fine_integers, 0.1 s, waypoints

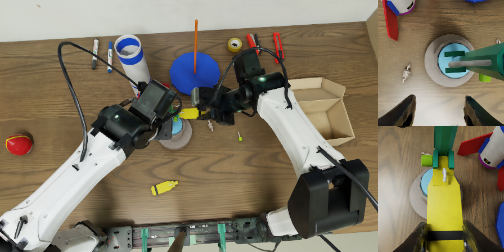R 329 -73 185, 8 71 -70, 99 -1 10, 29. L 296 48 204, 41 -10 -91, -14 -99 4, 38. Camera 54 -25 835, 34 -2 -94, -7 -100 0
32910,-7320,18485,-17616,-18148,-8359,2888,29592,4839,20392,29934,-1929,6475,3793

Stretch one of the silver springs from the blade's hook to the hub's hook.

32951,-7295,18485,-17594,-18135,-8305,1876,30971,8314,19660,30299,-5084,4786,3872
